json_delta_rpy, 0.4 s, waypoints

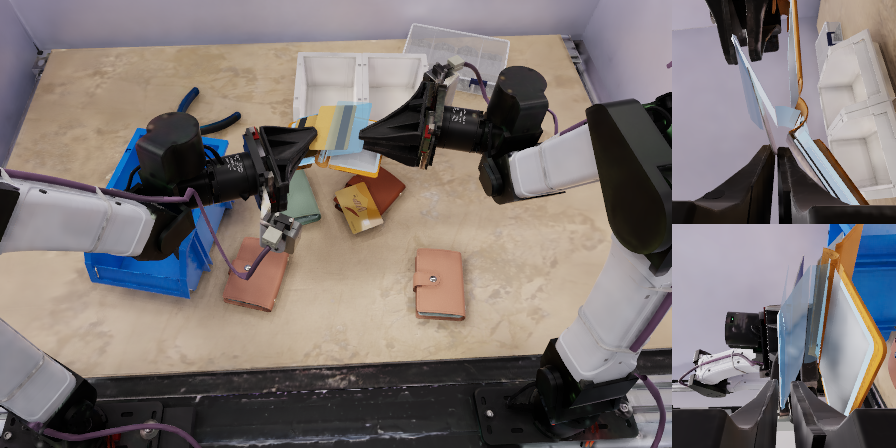R 329 -78 201, 25 97 0, -2 0 -100, 8. L 336 4 187, 32 -94 -12, 0 12 -99, 1. Camera -119 -15 702, 53 -2 -85, -4 -100 0

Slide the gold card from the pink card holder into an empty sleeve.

{"right": {"position": {"x": -0.4, "y": 0.1, "z": 0.4}, "rotation": {"roll": -0.1, "pitch": -0.5, "yaw": 0.0}, "grip": 0.06}, "left": {"position": {"x": -0.5, "y": -12.0, "z": 4.0}, "rotation": {"roll": -0.2, "pitch": 0.2, "yaw": 0.6}, "grip": 0.01}}
